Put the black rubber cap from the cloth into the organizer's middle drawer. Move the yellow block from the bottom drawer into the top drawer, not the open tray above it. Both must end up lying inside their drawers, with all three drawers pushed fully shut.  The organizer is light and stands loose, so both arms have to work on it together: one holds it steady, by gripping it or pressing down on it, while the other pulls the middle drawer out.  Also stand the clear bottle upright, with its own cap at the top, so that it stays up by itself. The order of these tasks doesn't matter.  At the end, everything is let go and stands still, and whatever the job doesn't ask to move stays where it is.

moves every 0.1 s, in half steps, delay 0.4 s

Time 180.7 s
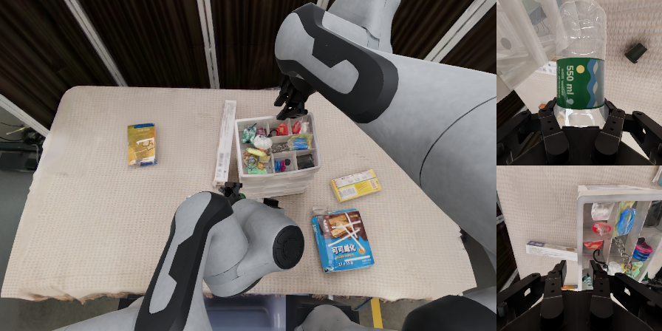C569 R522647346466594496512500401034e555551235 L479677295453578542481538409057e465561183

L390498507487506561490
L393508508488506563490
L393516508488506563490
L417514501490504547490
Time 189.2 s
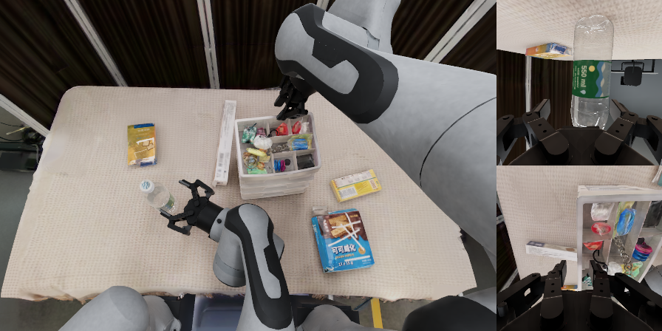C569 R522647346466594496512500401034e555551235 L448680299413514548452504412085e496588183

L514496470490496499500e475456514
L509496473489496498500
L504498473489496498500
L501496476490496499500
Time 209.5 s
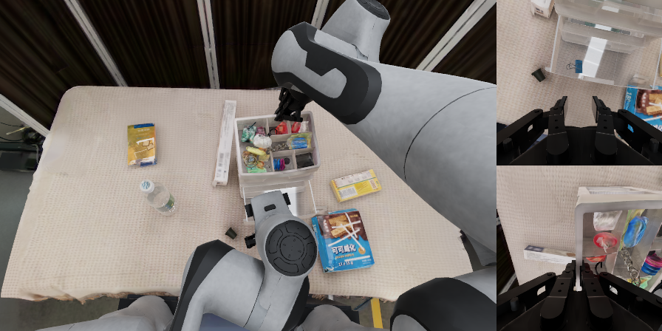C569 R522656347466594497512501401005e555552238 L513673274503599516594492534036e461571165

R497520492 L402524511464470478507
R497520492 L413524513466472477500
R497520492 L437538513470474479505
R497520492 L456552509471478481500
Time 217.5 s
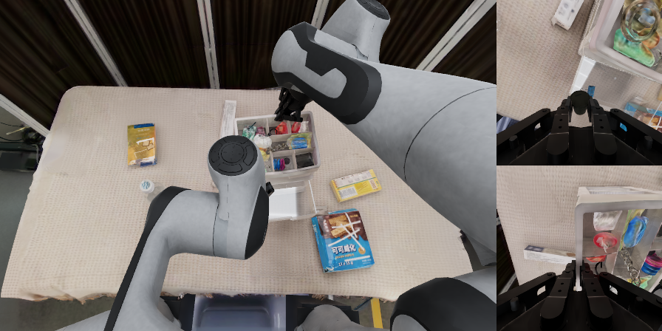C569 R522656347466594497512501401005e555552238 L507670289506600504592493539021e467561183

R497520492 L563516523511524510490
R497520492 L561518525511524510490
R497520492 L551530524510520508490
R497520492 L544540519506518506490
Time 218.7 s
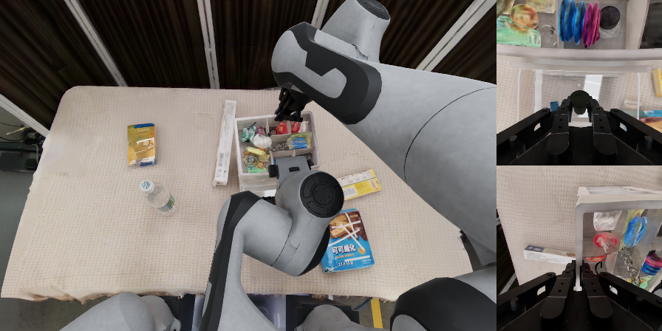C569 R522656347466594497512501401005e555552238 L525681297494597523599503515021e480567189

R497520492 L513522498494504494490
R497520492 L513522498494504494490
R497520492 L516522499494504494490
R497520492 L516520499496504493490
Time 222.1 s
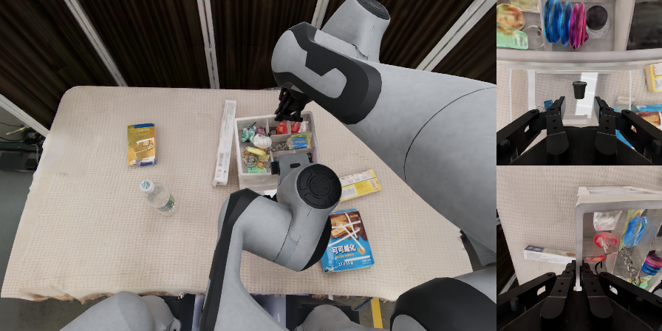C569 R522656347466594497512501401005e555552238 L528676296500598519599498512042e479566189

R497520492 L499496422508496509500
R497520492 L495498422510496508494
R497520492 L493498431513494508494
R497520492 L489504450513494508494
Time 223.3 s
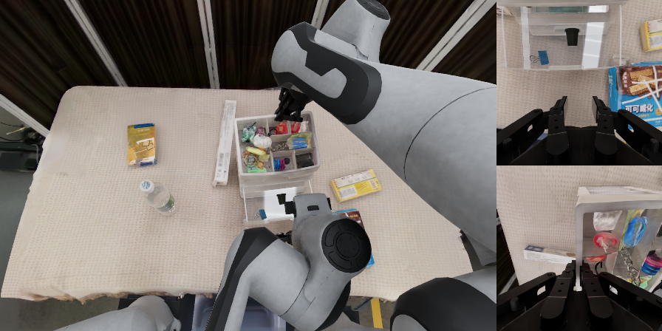C569 R522656347466594497512501401005e555552238 L534678271499599516599500510036e469567176

R497520492 L492510560521496503500
R497520492 L488506577527498504500
R497520492 L488504591530500506500
R497520492 L487502604536500508500
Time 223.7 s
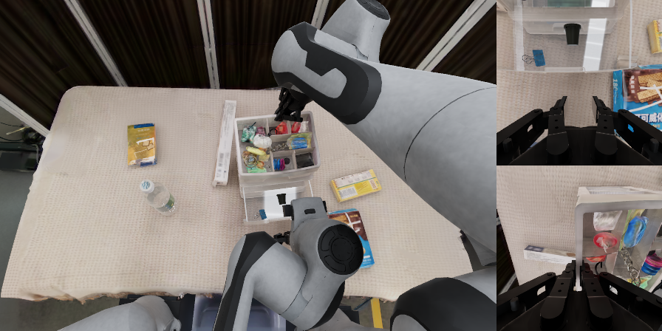C569 R522656347466594497512501401005e555552238 L533685274498598519599500512036e474569178

R497520492 L487502609536500508500
R497520492 L490500590532500508500
R497520492 L491500582529500508500e555564481
R497520492 L493500574528500506500e549562480
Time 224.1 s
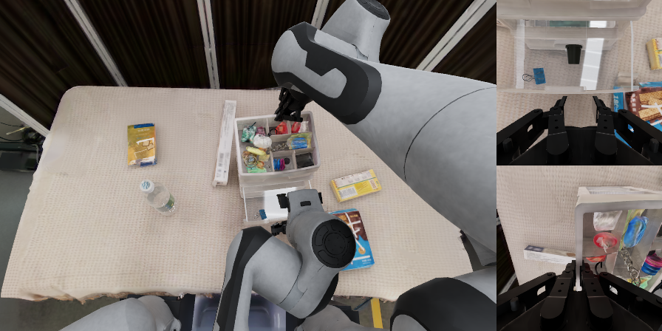C569 R522656347466594497512501401005e555552238 L532686284498596527599499513036e478571180

R497520492 L493498566526500507500
R497520492 L494498561526500507500
R497520492 L495498555523500506500
R497520492 L498498552520500506500
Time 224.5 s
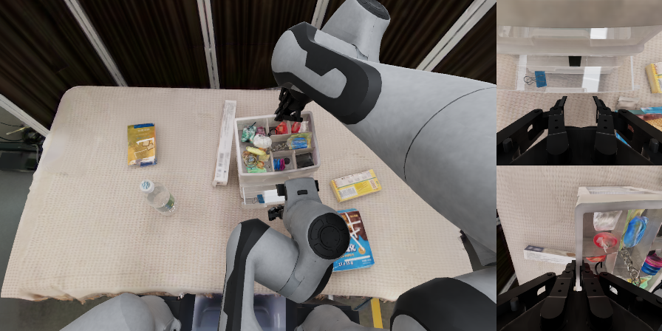C569 R522656347466594497512501401005e555552238 L530686294496593536599499513036e484575181

R497520492 L498498542515500505500
R497520492 L501496538514500503500
R497520492 L500496536512502504500
R497520492 L500496536512502504500
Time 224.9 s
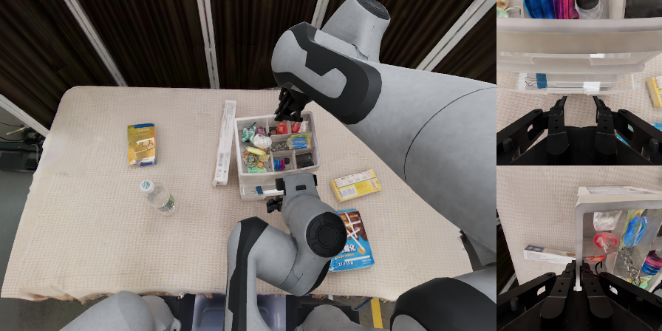C569 R522656347466594497512501401005e555552238 L529687300495590543599499513036e488578181

R497520492 L500496536512502504500
R497520492 L500496536511500502500
R497520492 L501498531511500502500
R497520492 L502498525509500503500
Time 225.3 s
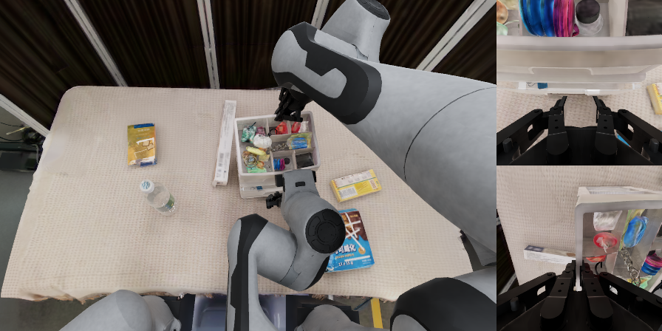C569 R522656347466594497512501401005e555552238 L529687303495590544599499513036e489579182

R497520492 L503498522509500503500
R497520492 L503498519509502503500
R497520492 L504498517509502503500
R497520492 L504498517509502503500
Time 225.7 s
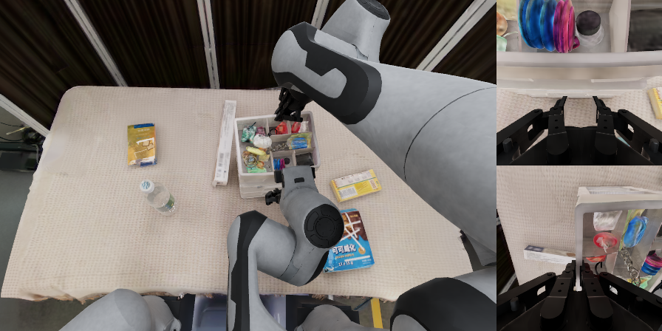C569 R522656347466594497512501401005e555552238 L528687305495590544599499514036e490580183

R497520492 L503498515509500503500
R497520492 L502498513508500502500
R497520492 L501498509506500501500
R498520489 L498496508
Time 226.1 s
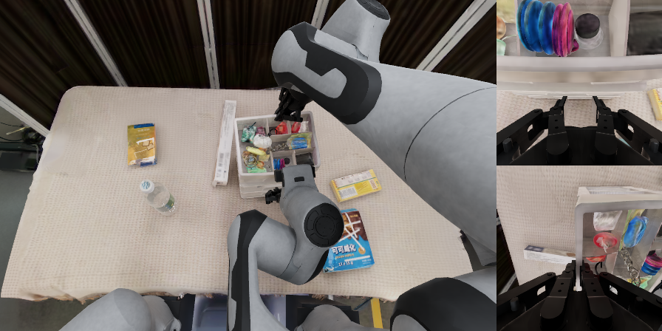C569 R522656347466594497512501401005e555552238 L529687306495589545599499513036e491580183

R498520489 L498496508
R498520489 L498494508
R498520489 L498494508
R498520489 L497498502
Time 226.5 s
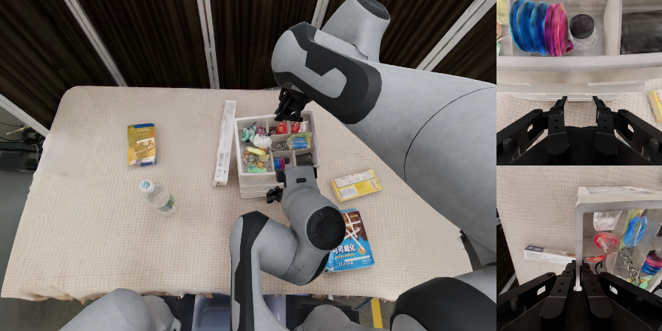C569 R522656347466594497512501401005e555552238 L529687306494588547599500513036e492582183

R498520489 L495502496
R498520489 L493508485500498500500
R498520489 L491510479
R498520489 L488512474
R498520489 L489510472497498499500
R498520489 L486510471
R498520489 L485508469496498498495
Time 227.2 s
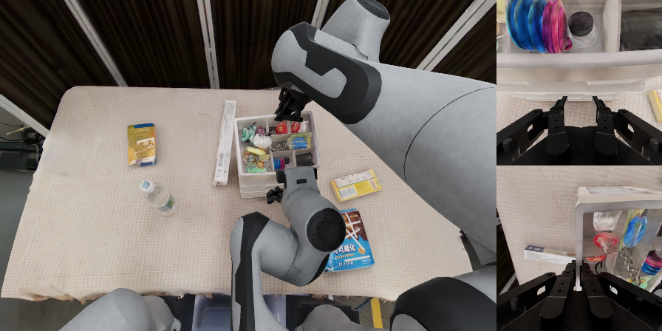C569 R522656347466594497512501401005e555552238 L529688306494588547599500512036e492583182

R498520489 L484510468496498498495
R498520489 L485508469496498498495
R498520489 L487506473
R498520489 L488502477
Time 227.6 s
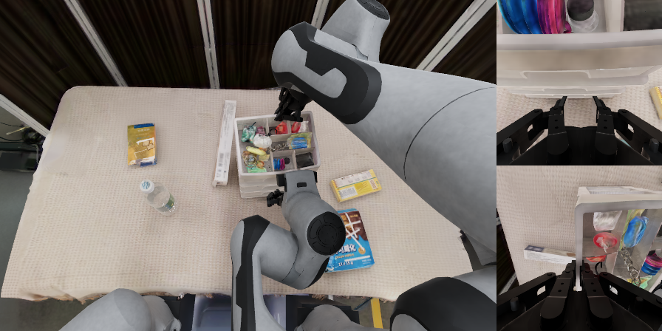C569 R522656347466594497512501401005e555552238 L529689304494588547599501512036e492583181

R498520489 L490500480
R498520489 L490500480
R498520489 L490500480
R498520489 L491498482
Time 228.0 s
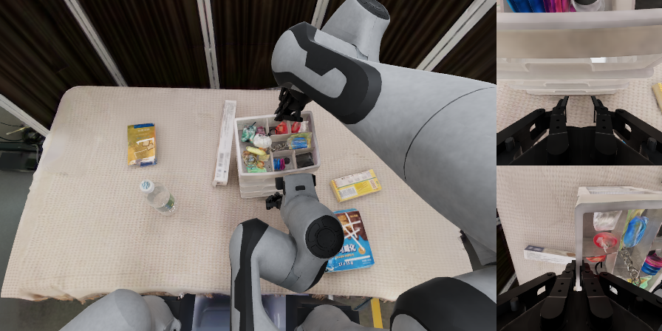C569 R522656347466594497512501401005e555552238 L529690302493589546599501512031e491583180

R498520489 L495498484
R498520489 L498496489
R498520489 L501496494
R498520489 L503496498
R498520489
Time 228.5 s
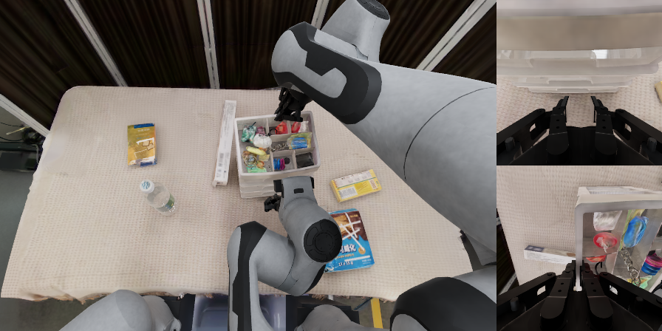C569 R522656347466594497512501401005e555552238 L527691301493588547599501513031e491583180

R498520489
R498520489
R498520489 L498502504
R498520489 L498502504
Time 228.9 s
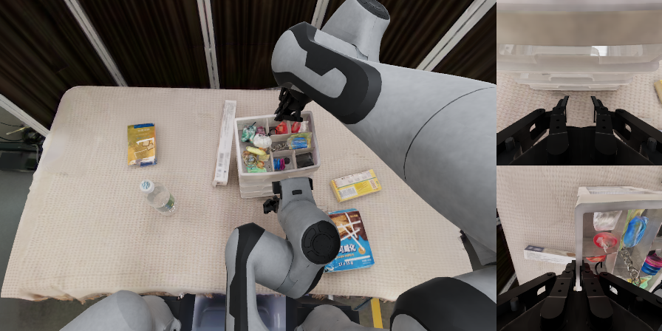C569 R522656347466594497512501401005e555552238 L527690300494589545599500513031e489582179

R498520489 L498502504
R498520489 L499502506
R498520489 L499502506
R498520489 L499502506
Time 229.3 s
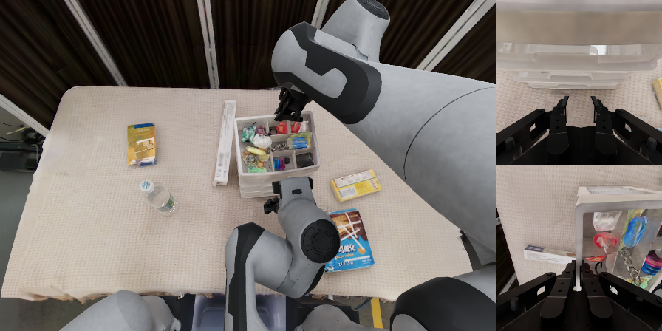C569 R522656347466594497512501401005e555552238 L527690300495589545599499513031e489581180

R498520489
R498520489
R498520489
R498520489
R498520489
R498520489
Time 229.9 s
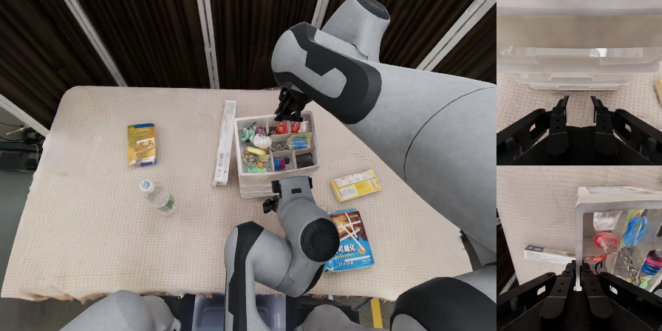C569 R522656347466594497512501401005e555552238 L527690300494589545599500513031e489581180

R498520489
R498520489 Le496482517
R498520489 Le488462536
R498520489 Le479442556
R498520489 L503502491495496496500e469424573
R498520489 L503502486493496493500e459414584
R498520489 L499502484493498493500e452414588
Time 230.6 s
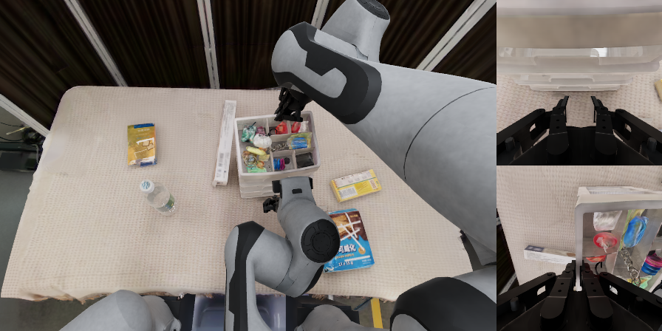C569 R522656347466594497512501401005e555552238 L527690301493588547599502512031e489579182

R498520489 L496504486494500494500e456430576
R498520489 L494504487495500496500
R498520489 L496504493
R498520489 L496504501
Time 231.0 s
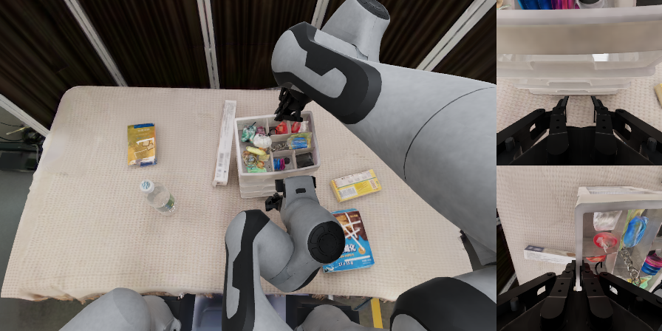C569 R522656347466594497512501401005e555552238 L528690302492588547599501513031e486572190

R498520489 L498502508509500506500
R498520489 L498502511509500506500
R498520489 L497500514509500506500
R498520489 L495498515508500505500
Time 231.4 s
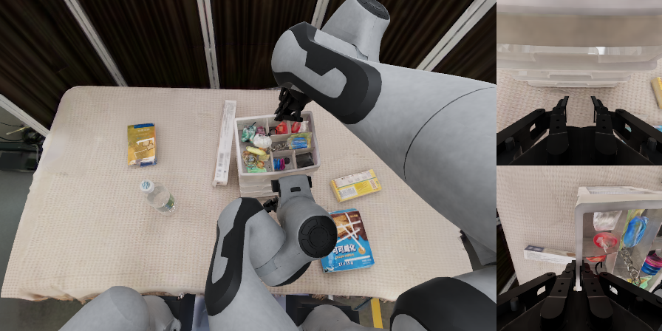C569 R522656347466594497512501401005e555552238 L528690299497591542599498513031e481564199

R498520489 L495498515506498506500
R498520489 L498498511
R498520489 L502496506
R498520489 L505496504
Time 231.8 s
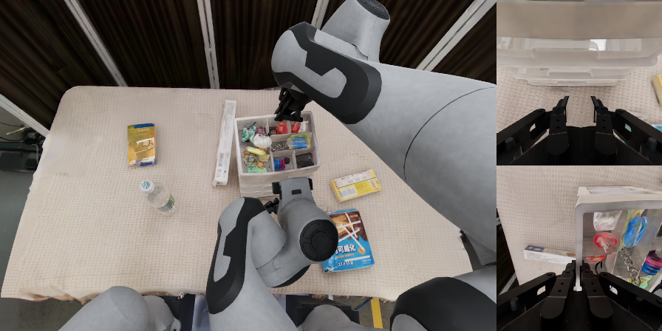C569 R522656347466594497512501401005e555552238 L528691299495590543599499513031e481564198

R498520489 L506496498
R498520489 L505498497
R498520489 L501500494
R498520489 L499500496
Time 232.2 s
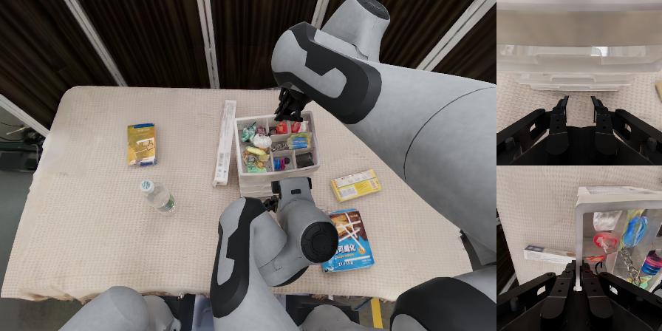C569 R522656347466594497512501401005e555552238 L527691301493589546599500513031e483566197

R498520489
R498520489
R498520489
R498520489 L499506498
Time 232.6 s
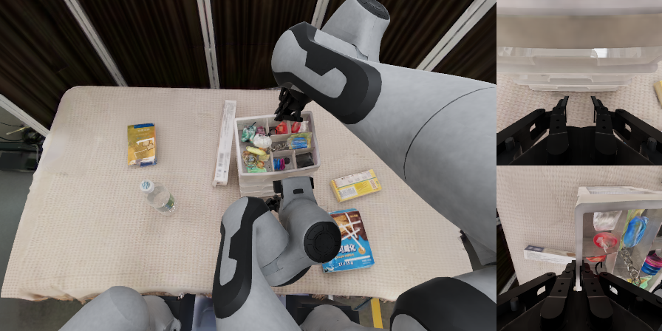C569 R522656347466594497512501401005e555552238 L527690301493589546599501514031e483566197

R498520489 L496512498
R498520489 L492534498
R498520489 L487554499496500498500
R498520489 L485570503
R498520489 L483570506
R498520489 L485560507
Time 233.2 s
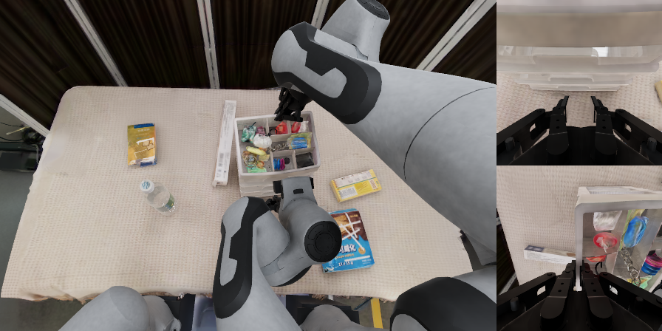C569 R522656347466594497512501401005e555552238 L527691300493589545599501514031e484567198

R498520489 L487550509
R498520489 L490540511
R498520489 L493532512
R498520489 L494524516
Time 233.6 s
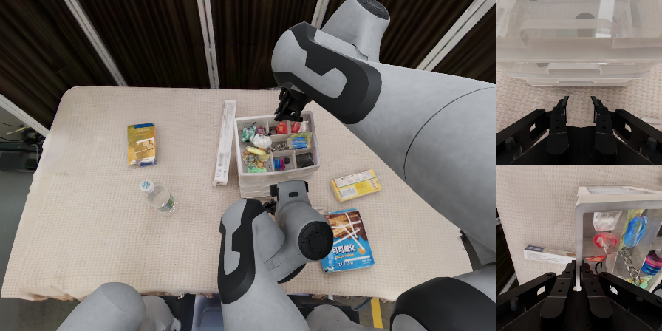C569 R522656347466594497512501401005e555552238 L525701300492590543599502514031e487568203

R498520489 L497516521
R498520489 L499512524
R498520489 L504510524
R498520489 L506508524
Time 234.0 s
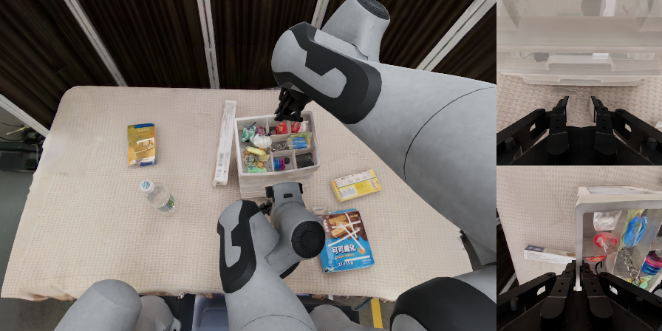C569 R522656347466594497512501401005e555552238 L523706300492590542599502514031e490570206

R498520489 L506508524502504496500
R498520489 L506506520503506498500
R498520489 L505506516503506498500
R498520489 L506504513503506498500
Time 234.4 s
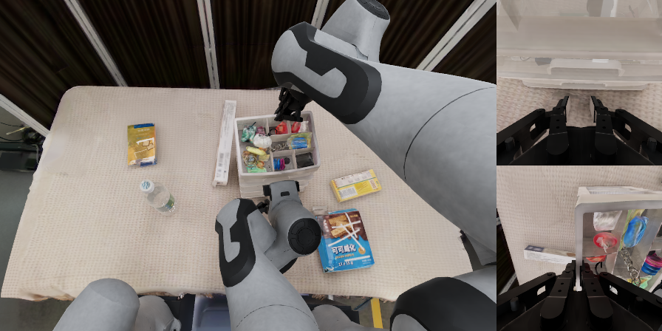C569 R522656347466594497512501401005e555552238 L522707302492590542599501516031e491571208

R498520489 L507504510503506498500
R498520489 L508504509
R498520489 L507502510
R498520489 L505502508
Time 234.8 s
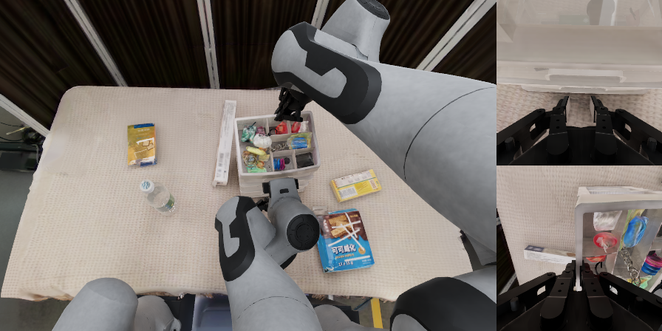C569 R522656347466594497512501401005e555552238 L522707304492590542599501515031e492571210

R498520489 L503502508
R498520489 L502502503
R498520489
R498520489
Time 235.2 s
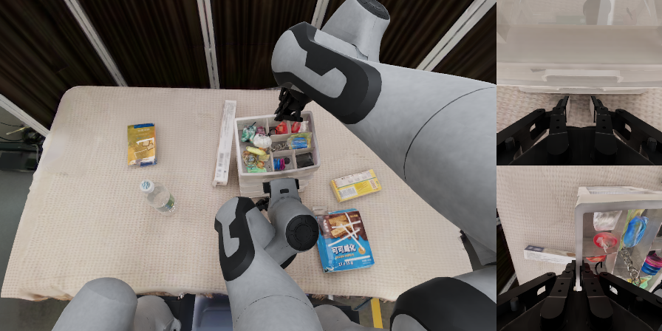C569 R522656347466594497512501401005e555552238 L523708304494590543599500513031e492572210

R498520489
R498520489
R498520489
R498520489 L498498504
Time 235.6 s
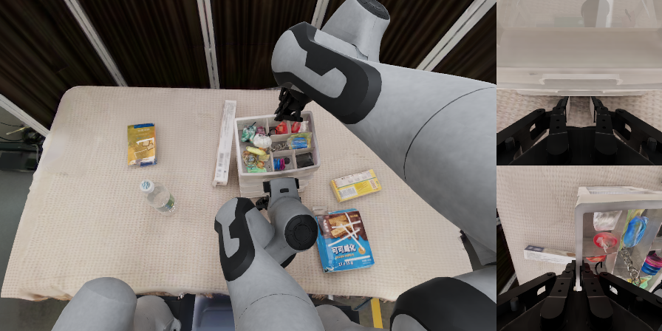C569 R522656347466594497512501401005e555552238 L523708305494590544599500513031e493572211

R498520489 L498500508
R498520489 L497500514
R498520489 L498502518
R498520489 L498502516
R498520489 L498504516
R498520489 L500504514
R498520489 L499504510
R498520489 L500502507
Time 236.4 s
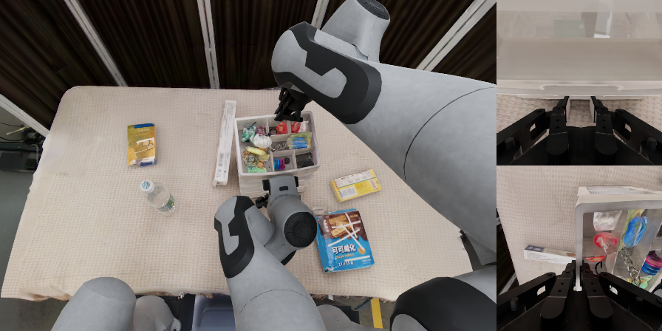C569 R522656347466594497512501401005e555552238 L523708307494590544599500513031e493573212

R498520489 L499500506
R498520489 L501500504
R498520489 L501500504
R498520489 L501500504
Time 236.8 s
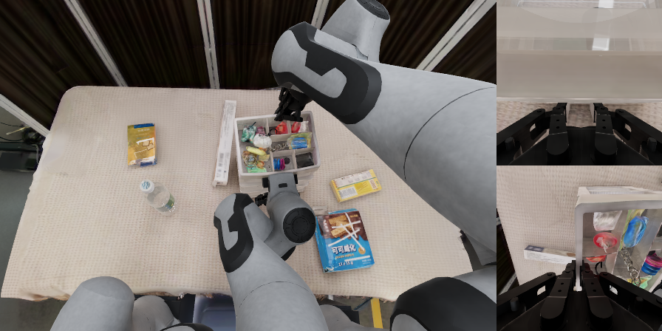C569 R522656347466594497512501401005e555552238 L522709308494590543599500513031e493573214

R498520489 L501500504
R498520489 L501500504
R498520489 L501500504
R498520489 L501500504
R498520489 L501500504
R498520489 L501498504
R498520489 L499498506
R498520489 L499498506
R498520489 L501498504
R498520489 L501498504
R498520489 L499498503500498500531
R498520489 L499498503500498500531
R498520489 L499498503500498500530
R498522487 L496498505500498500518
R500520486 L498496504500498500509
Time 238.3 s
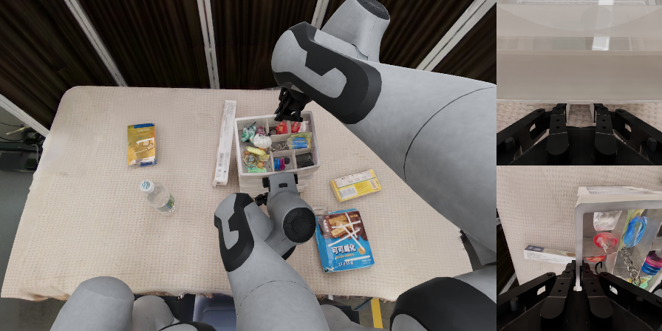C569 R522656347466594497512501401005e555552239 L523709308494590543599500513032e494573214

R500520486 L497496502500498500509
R500520486 L499496498500498500509
R500520486 L498496494500498500509
R500520486 L500496478500498500509
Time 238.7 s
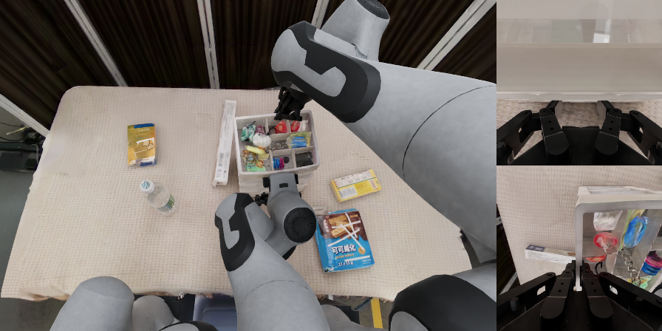C569 R522656348465594498512502401005e555552239 L523709308494590543599500513053e494573213

R500520486 L503496465500498500509
R500520486 L507494441500498500509
R500520486 L509494418500498500509
R500520486 L511494393499498498509
R500520486 L513494384499498498509
R500520486 L511494402499498498509
R500520486 L510492412496498498509
R500520486 L509492425496498498509
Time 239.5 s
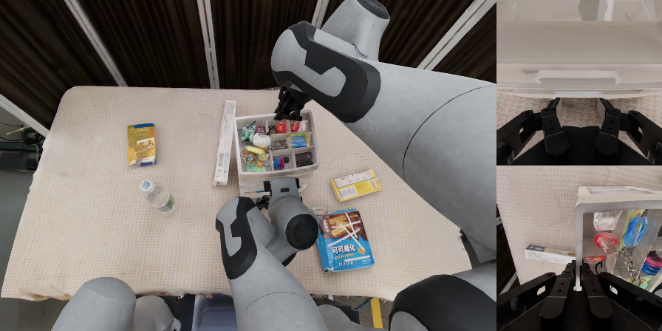C569 R522656348465594498512502401005e555552239 L523709303493589544599501513053e493573208

R500520486 L507492434496498498509
R500520486 L506492443496500498509
R500520486 L506492446496500498509
R500520486 L506492451496500498509
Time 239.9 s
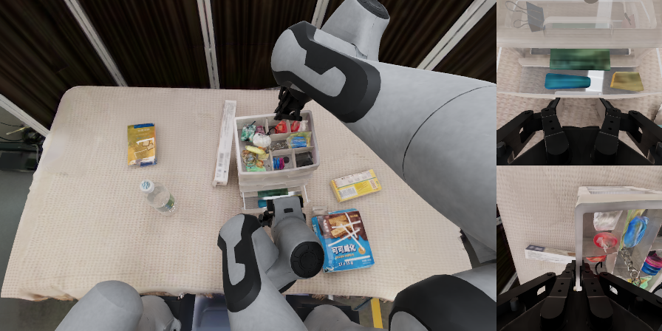C569 R522656348465594498512502401005e555552239 L525709292493589545599501513053e491573200

R500520486 L504492452496500498509
R500520486 L504492452496500498509
R500520486 L504492455496500498509
R500520486 L505492456496500498509
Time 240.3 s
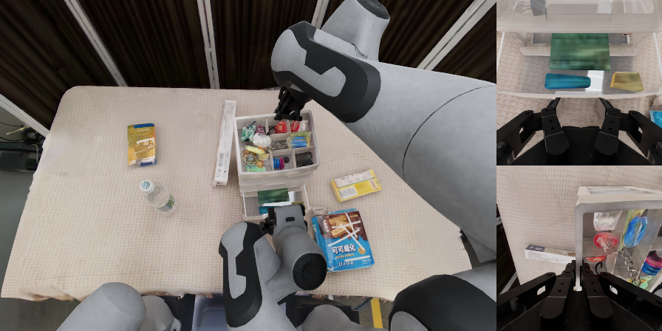C569 R522656348465594498512502401005e555552239 L525709287493589545599501513053e490573196

R500520486 L505492456496500498509
R500520486 L504492462496500498509
R500520486 L503492465496500498509
R500520486 L502490470496500498496
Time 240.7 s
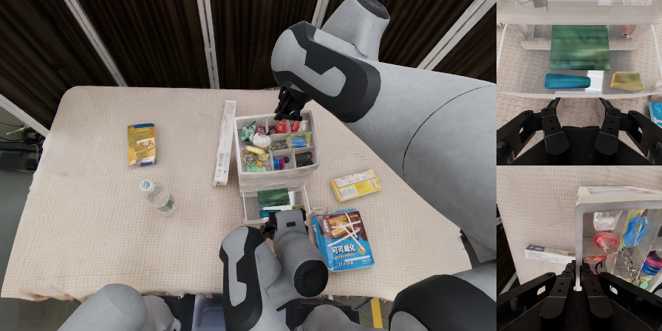C569 R522656348465594498512502401005e555552239 L526709285494589545599501513053e489572194

R500520486 L503490472
R500520486 L501490473
R500520486 L501490473
R500520486 L499496472
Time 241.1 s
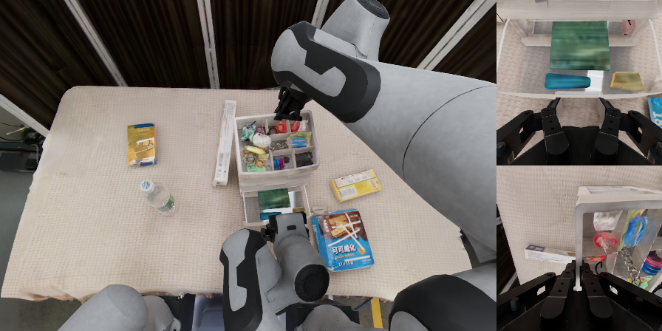C569 R522656348465594497512502401005e555552239 L526709283494589545599501513053e488572193

R500520486 L496500476
R500520486 L495500484
R500520486 L495500492
R500520486 L495500496
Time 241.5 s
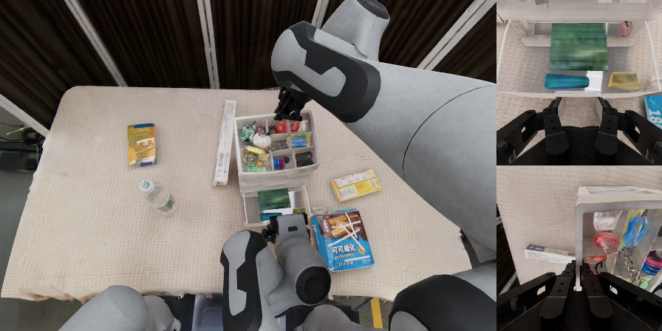C569 R522656348465594497512502401005e555552239 L527708282494589545599500513049e487572191

R500520486 L493500497
R500520486 L493502497
R500520486 L493504500
R500520486 L494504502
